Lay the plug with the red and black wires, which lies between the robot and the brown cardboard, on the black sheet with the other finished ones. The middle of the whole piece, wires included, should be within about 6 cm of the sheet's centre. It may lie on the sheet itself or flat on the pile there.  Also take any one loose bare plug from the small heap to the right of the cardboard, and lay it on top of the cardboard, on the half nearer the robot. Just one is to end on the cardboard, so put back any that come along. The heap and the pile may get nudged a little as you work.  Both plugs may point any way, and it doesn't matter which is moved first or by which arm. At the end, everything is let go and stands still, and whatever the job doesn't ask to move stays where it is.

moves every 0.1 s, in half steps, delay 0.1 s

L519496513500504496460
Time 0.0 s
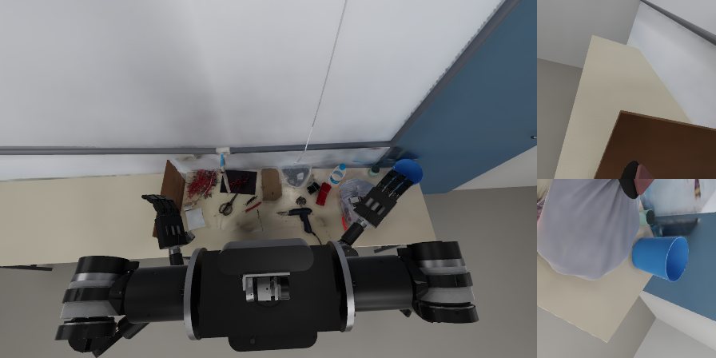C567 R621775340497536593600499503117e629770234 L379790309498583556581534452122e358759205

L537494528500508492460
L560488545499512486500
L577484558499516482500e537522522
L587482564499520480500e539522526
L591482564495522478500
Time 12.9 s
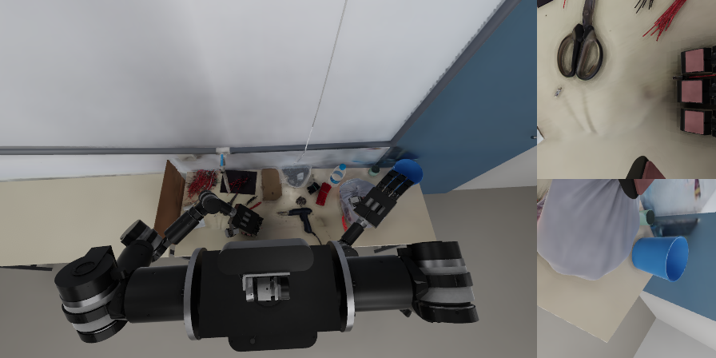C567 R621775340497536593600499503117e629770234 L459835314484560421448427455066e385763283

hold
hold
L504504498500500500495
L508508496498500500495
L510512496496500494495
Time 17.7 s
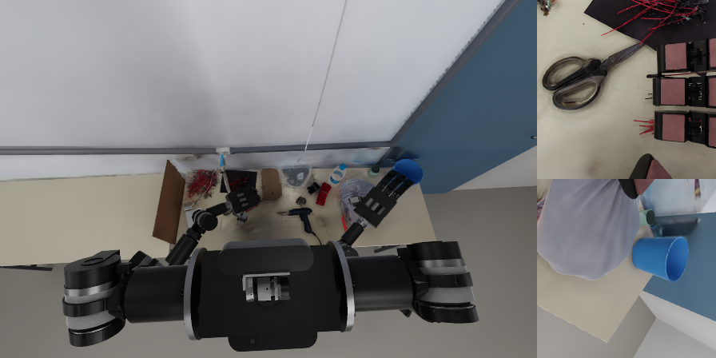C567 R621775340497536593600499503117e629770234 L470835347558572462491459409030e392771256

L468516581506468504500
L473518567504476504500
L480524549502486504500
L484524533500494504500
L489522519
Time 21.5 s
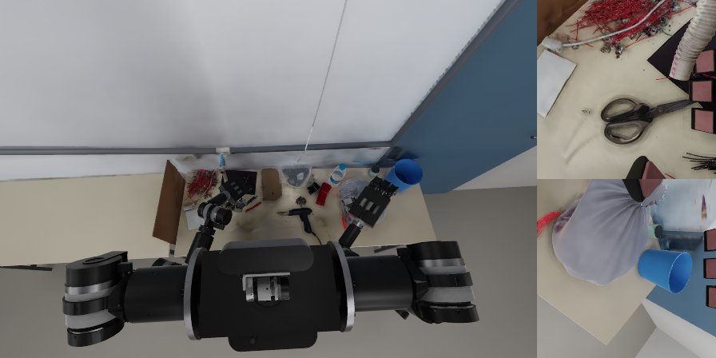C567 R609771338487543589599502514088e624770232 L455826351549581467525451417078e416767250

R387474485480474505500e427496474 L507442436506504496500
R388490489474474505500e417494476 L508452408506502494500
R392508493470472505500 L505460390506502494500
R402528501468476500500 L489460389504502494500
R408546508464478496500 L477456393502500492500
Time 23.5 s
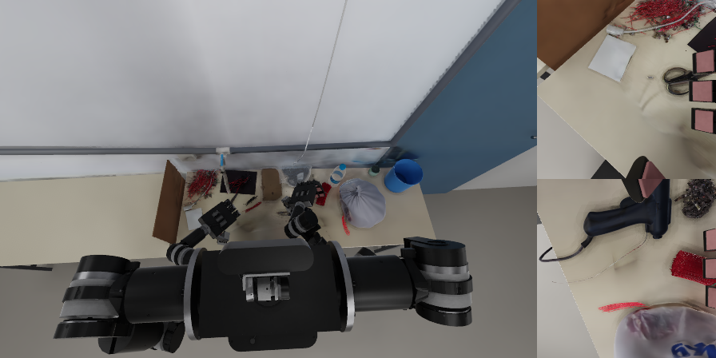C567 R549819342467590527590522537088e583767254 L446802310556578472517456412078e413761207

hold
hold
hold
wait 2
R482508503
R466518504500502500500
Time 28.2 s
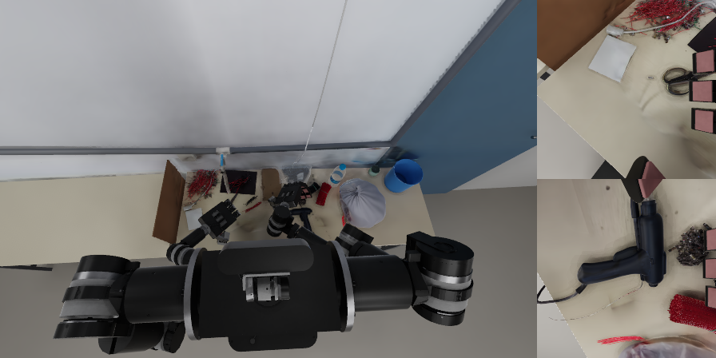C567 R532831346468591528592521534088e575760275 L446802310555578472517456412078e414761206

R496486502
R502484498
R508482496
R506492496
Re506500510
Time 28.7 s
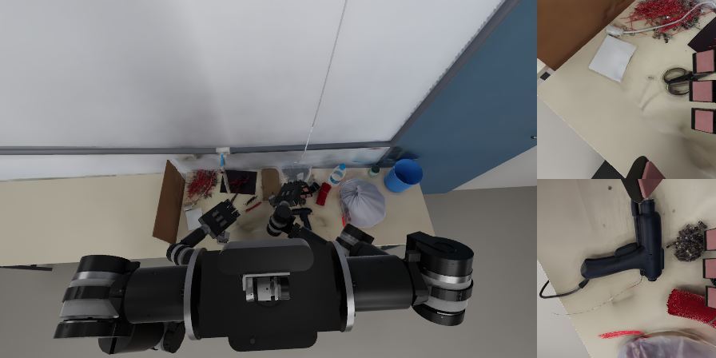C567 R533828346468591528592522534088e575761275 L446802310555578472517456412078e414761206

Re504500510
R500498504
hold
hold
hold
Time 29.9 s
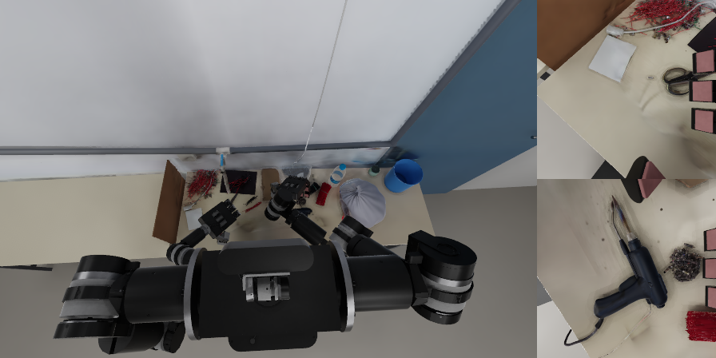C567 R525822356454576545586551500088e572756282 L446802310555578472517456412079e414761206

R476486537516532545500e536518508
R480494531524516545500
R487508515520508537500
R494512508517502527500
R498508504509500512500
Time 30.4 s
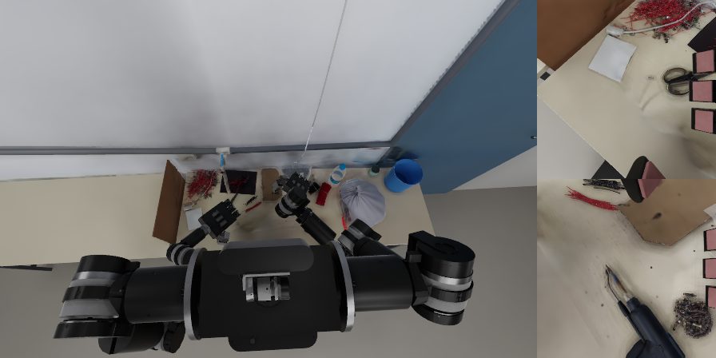C567 R519821364439545565559581500088e580761280 L446802310555578472517456412079e414761206

R504506498
hold
hold
R499500484506500508500
R498500466511500517500
R501512474506500510500
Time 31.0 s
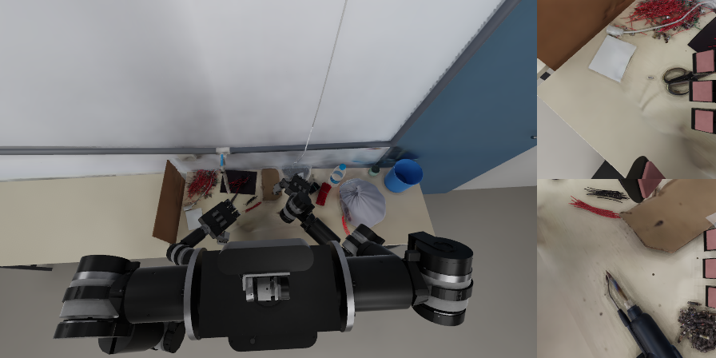C567 R519821362437539567555584503088e584764276 L446802310555578472517456412079e414761206

R502520492
R500518498
R500518498
R499510480500478500500e546514502
R498502460500458500500e580522496
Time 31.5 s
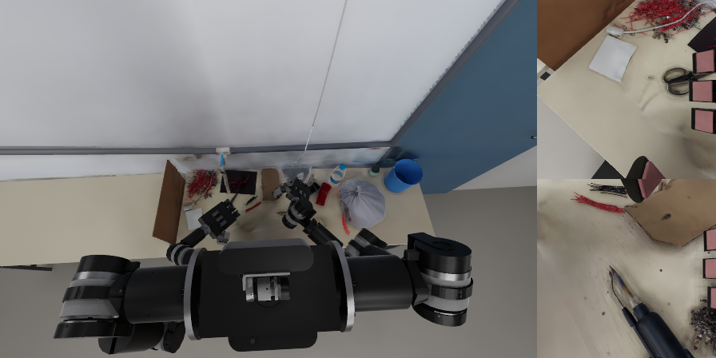C567 R518825358433536565552585506088e589766272 L446802310555578472517456412079e414761206

R508502458500456500500
R510502458500456500500
R510502458502456500500
R512502457500456500500
R514502455500456500500
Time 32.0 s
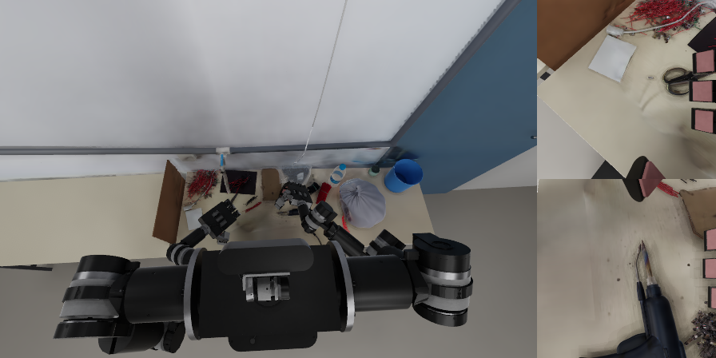C567 R519825346411536529544585528088e612770273 L446802310555578472517456412079e414761206

R514502455500454500500
R514502455500454500500
R516500455500456500500
R518502461500460500500
R516502469502462500500e547480528
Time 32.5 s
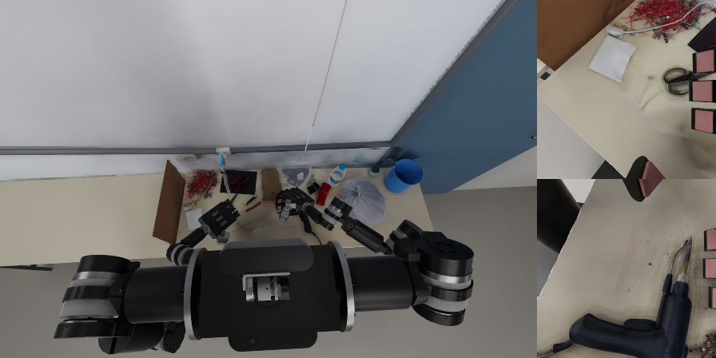C567 R522825331408535484525585546088e631766282 L446802310555578472517456412079e414761206

R509484488500480494500e510494508
R500466504498502492500
R487480519501508476500
R484504531500512458500
R476504531498512464500
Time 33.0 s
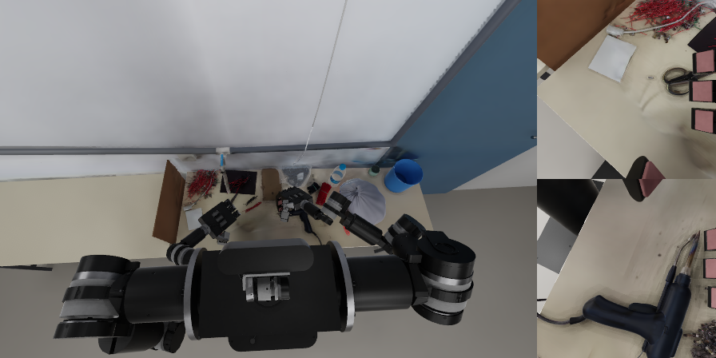C567 R523823333418554481542579546088e625764288 L446802310555578472517456412079e414761206

R477506527498512468500e389492519
R485504515499506482500e434498501
R488498499
hold
hold
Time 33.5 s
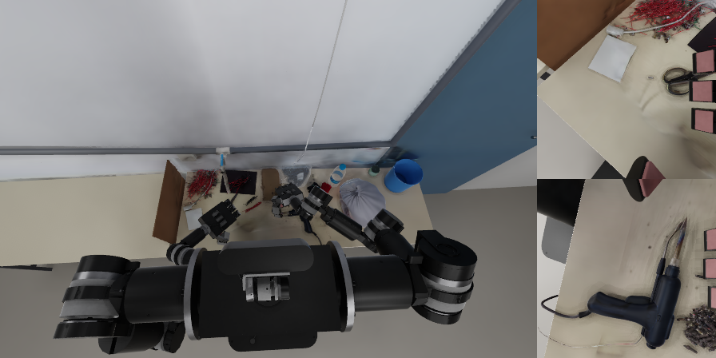C567 R520824337426565485555572542088e608764291 L446802310555578472517456412079e414761206

hold
R490508502500512500500
R478516503500524500500
R484514499500514500500
R494510498
R500510500
R500510500
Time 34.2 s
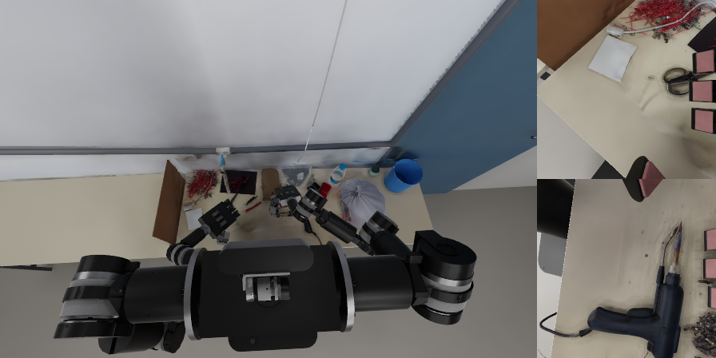C567 R517827337424565493559572536088e603764289 L446802310555578472517456412079e414761206

R500510500e497506484
R500510500e497506484
R500506498
hold
hold
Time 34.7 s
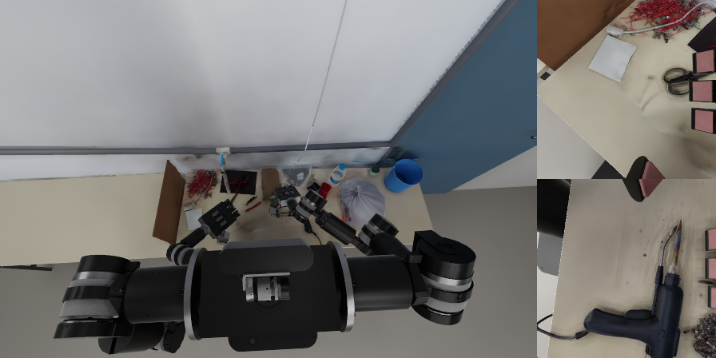C567 R517829337424565493559572537088e603765287 L446802310555578472517456412079e414761206

hold
R508500494500488500500
R515500489500478500500
R519500489500478500500
R520500491500478500500
R514502497500488500500
R508502498e505506488
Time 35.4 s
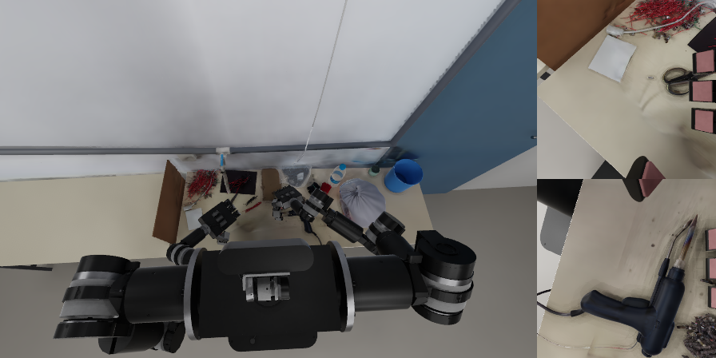C567 R521829334427565479551572547088e611765289 L446802310555578472517456412079e414761206

Re499506486
hold
hold
hold
R496510508502500502495
R493518516504500502495
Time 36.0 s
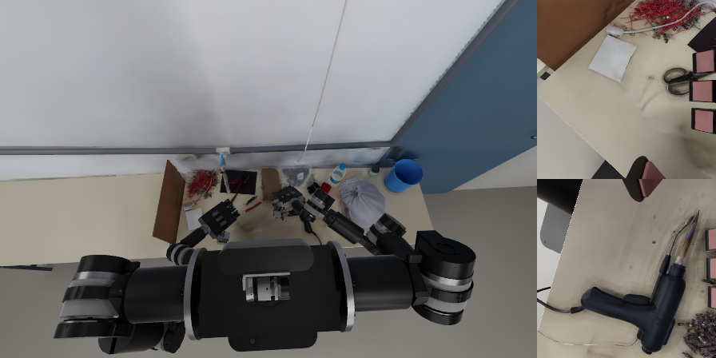C567 R521830335427565479550572547086e611765288 L446802310555578472517456412079e414761206

R495516516504500500495
R495514514504500502495
R495514512504500502495
R497514512502500500495
R498512510502500500495
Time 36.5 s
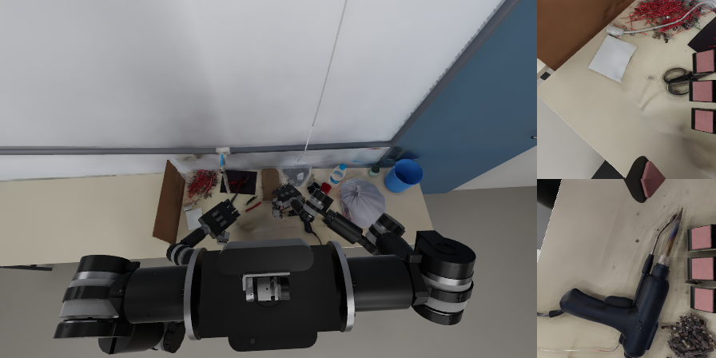C567 R519834339426564481549571550072e610766288 L446802310555578472517456412079e414761206

R496510508504500502495e493506484
R498506504e493506484
hold
hold
hold
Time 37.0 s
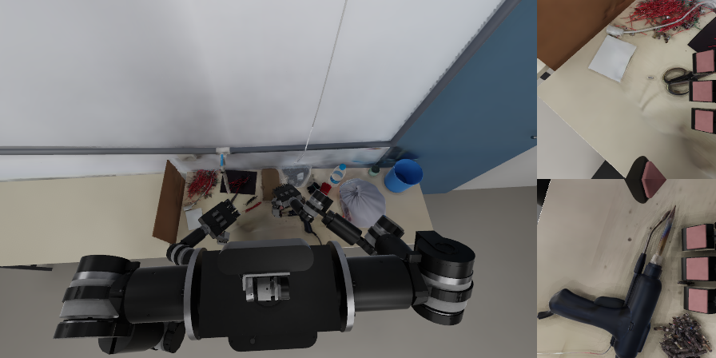C567 R519835340425564483548571551066e610766285 L446802310555578472517456412079e414761206

R500508502504500502495
R498514506510500504495
R500516506512500505495
R500516506512500505495
R500518506514500505495
R500520506516500507495
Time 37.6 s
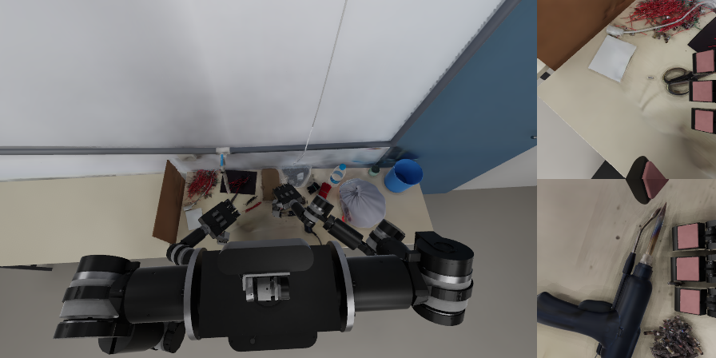C567 R518838342422562489545567558053e611768280 L446802310555578472517456412079e414761206

R500518504518498507495e504514450
R500518504518498507495e499514444
R498518504516500509495
R498518506518500509495
R500516504516500507495
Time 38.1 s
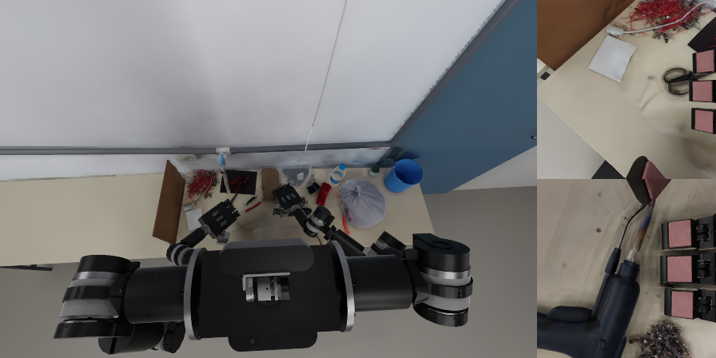C567 R517843345416555500539558571038e612771268 L446802310555578472517456412079e414761206

R500514502512500505495
R500500500500500500495
R500500500500500500495
R493498516510502508500
R502508496
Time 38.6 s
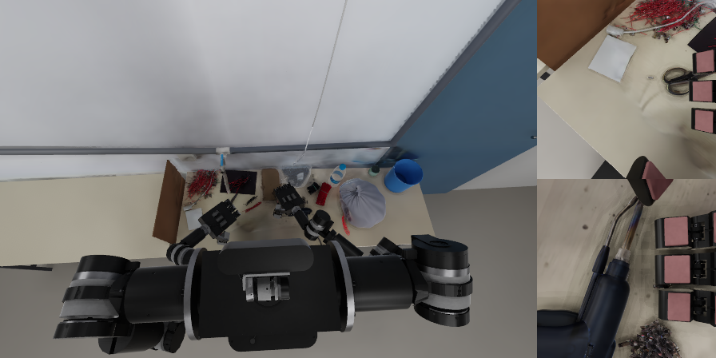C567 R517843347415553503538556573029e610772264 L446802310555578472517456412079e414761206

hold
Re508500508
Re508500508
hold
hold
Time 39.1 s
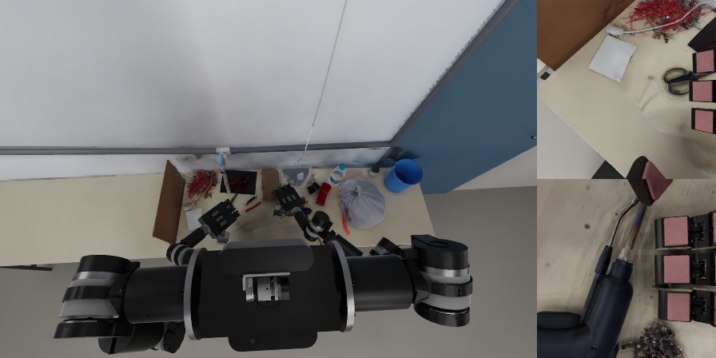C567 R517844346415553503538556574029e610772264 L446802310555578472517456412079e414761206

hold
hold
hold
hold
hold
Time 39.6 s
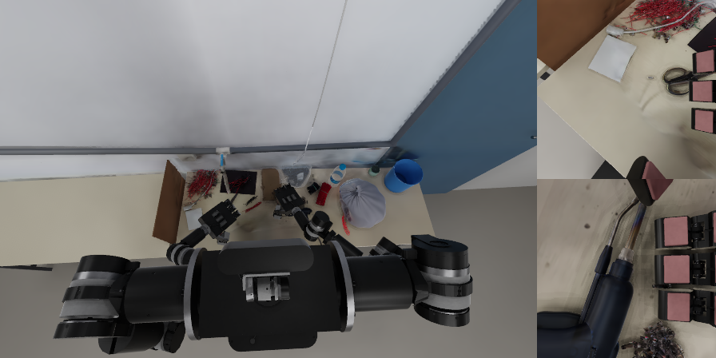C567 R517844346415553503538556574029e610772264 L446802310555578472517456412079e414761206

R500486500502500500500
R500474500
R496470496
R490466496
R484466495
R482468493
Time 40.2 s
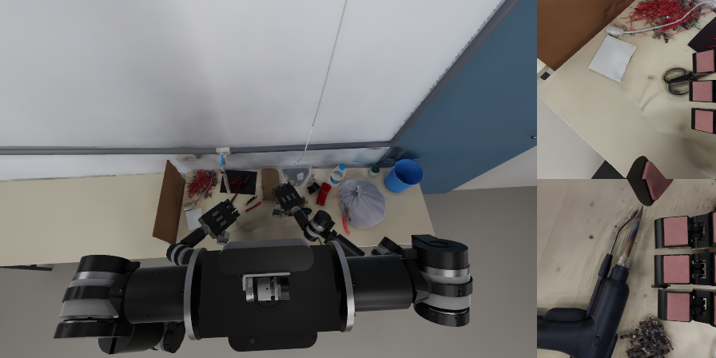C567 R515836346415553504538555574028e612772264 L446802310555578472517456412079e414761206

R488482495
R496496498
hold
hold
R489500514498496498500
R477500527498492498500
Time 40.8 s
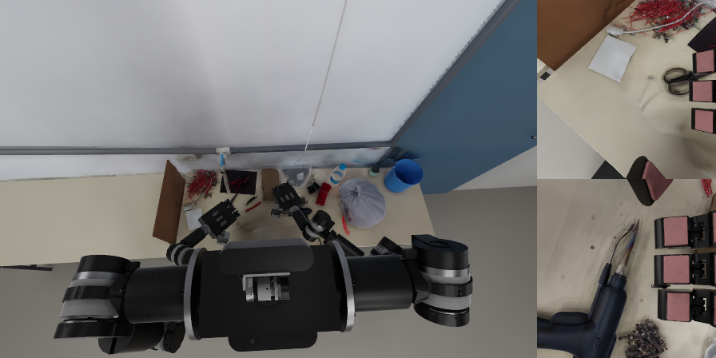C567 R513833346416554502537556574028e610771268 L446802310555578472517456412079e414761206

R464496542500488500500
R455496552498486500500
R455502556498492500500
R457508556502496500500
R464516544
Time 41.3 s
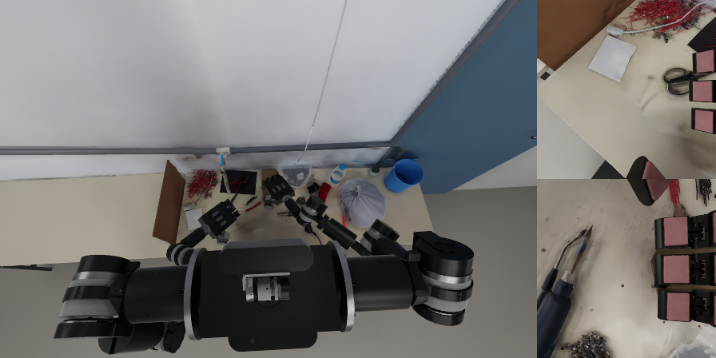C567 R502834359416554494531557577029e603767282 L446802310555578472517456412079e414761206

R470520537
R481520519
R492520506
R496512502
hold
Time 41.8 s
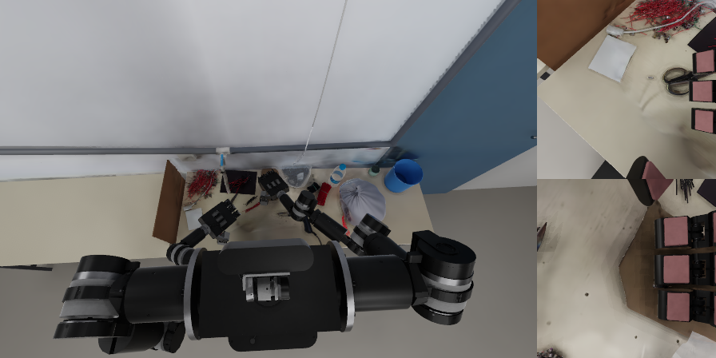C567 R497839364416554494531556577029e595764287 L446802310555578472517456412079e414761206

hold
hold
R507484488486500491516
R513466475475500485516
R507474488486500493500
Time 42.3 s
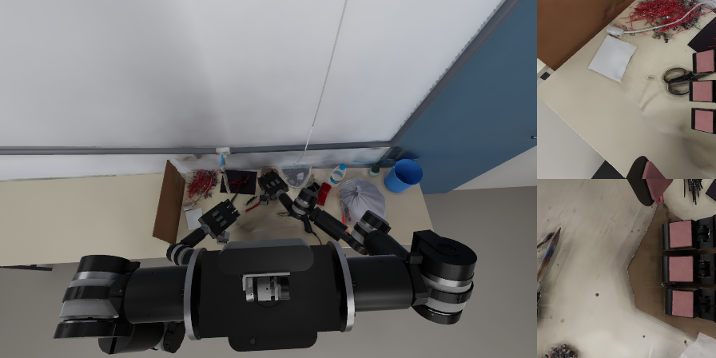C567 R499836361420558488535562571045e596762290 L446802310555578472517456412079e414761206

R500492502
hold
hold
hold
R509482484488500493518
R517462471477500487518
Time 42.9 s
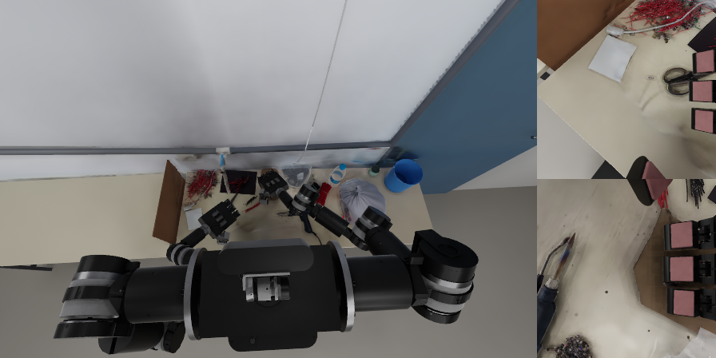C567 R499834360420559487535563569051e597761294 L446802310555578472517456412079e414761206

R509474486486500493505
R498492500e494500496
Re494504490
hold
hold
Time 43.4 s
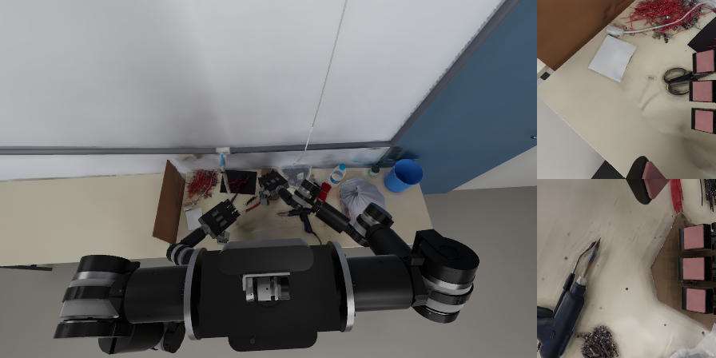C567 R501830357423561482538567564063e598759297 L446802310555578472517456412079e414761206

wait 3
R507484488498500498512
R515466475496500498512
R513456479500500500500
R511454486504500502500
R531446473506502504500e538522468
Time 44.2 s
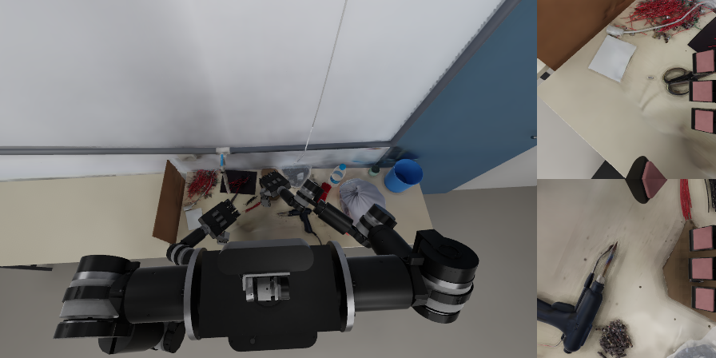C567 R503821352423561482538567564074e603762294 L446802310555578472517456412079e414761206

R554440459508504504500e554530453
R571444447506508504500
R579450444506510502500
R573458449506510502500
R564462453504508502500
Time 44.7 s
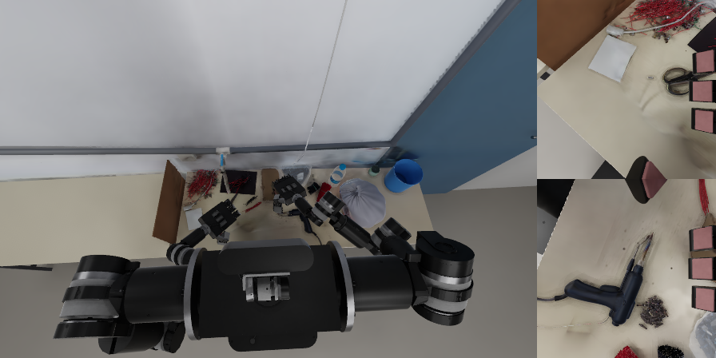C567 R520807340421560490541564565074e616767284 L446802310555578472517456412079e414761206

R548472466502506502500
R531482479
R517492489
R504500498
hold
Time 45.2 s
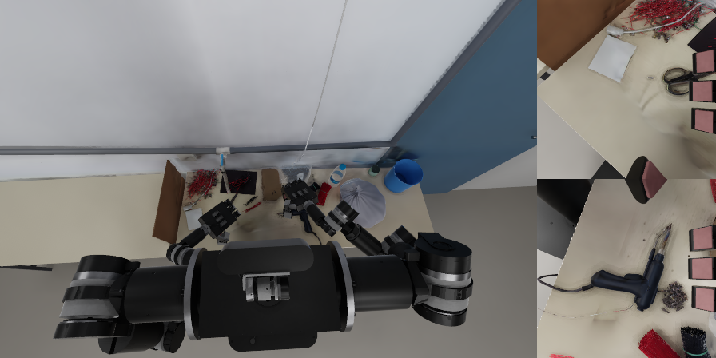C567 R529802334420559494542564564074e623769277 L446802310555578472517456412079e414761206

hold
hold
hold
hold
hold
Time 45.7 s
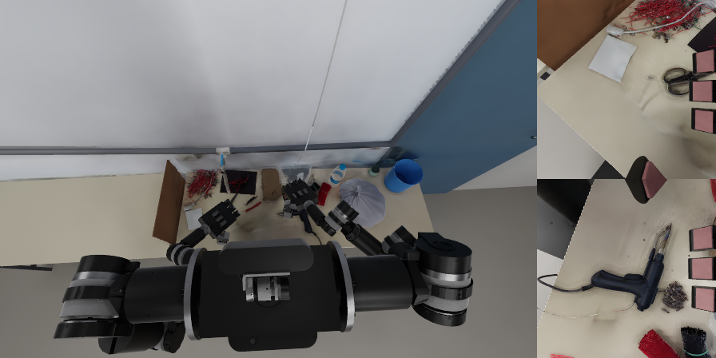C567 R529802334420559494542564564074e624769277 L446802310555578472517456412079e414761206

hold
hold
hold
hold
hold
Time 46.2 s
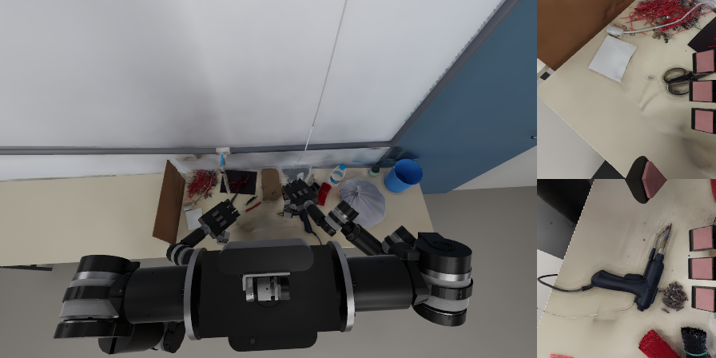C567 R529802334420559494542564564074e624769277 L446802310555578472517456412079e414761206

hold
hold
hold
hold
hold
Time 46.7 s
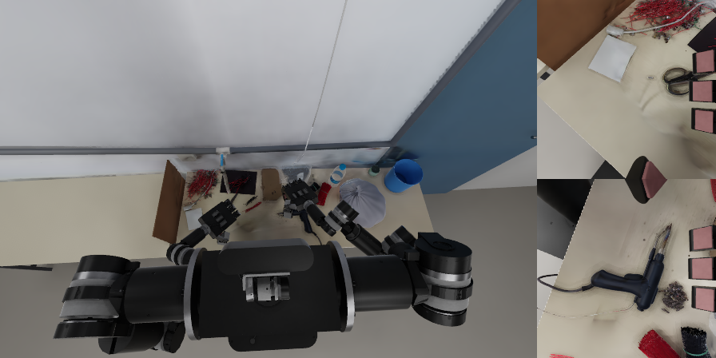C567 R529802334420559494542564564074e624769277 L446802310555578472517456412079e414761206

done
